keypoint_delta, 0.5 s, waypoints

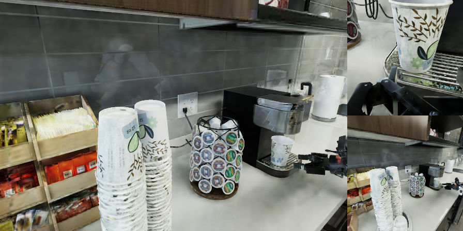R 515 459 759, -75 23 62, 64 0 77, 85. Camera 528, 0 31 95, 100 1 0

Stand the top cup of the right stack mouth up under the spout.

R540440459498503494501496503
